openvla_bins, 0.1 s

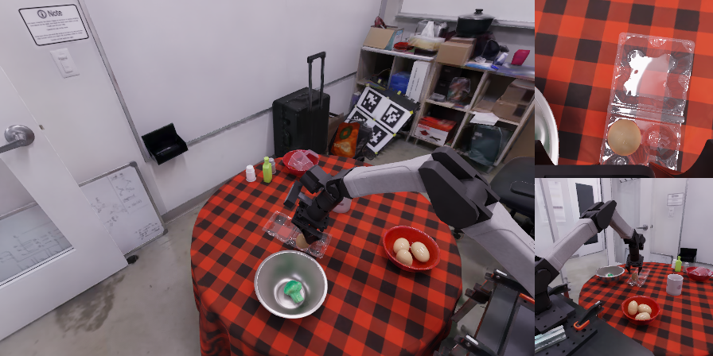R 143 182 850, -39 62 68, 36 -58 73, 52. Camera 761, -5 -78 -63

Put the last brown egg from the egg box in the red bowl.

126 131 131 128 128 128 182
